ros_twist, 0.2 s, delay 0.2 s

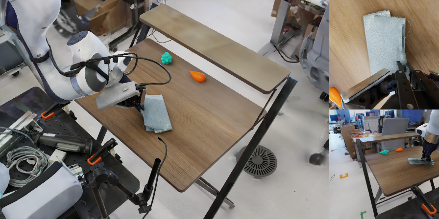R 518 -61 45, 37 -27 -89, -72 52 -45, 9. Camera 39 -724 930, 45 50 -74, 74 -67 -1

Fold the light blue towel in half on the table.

twist: {linear: {x: 0.000, y: 0.000, z: 0.000}, angular: {x: 0.00, y: 0.00, z: 0.00}}
gripper: {position: 0.000}
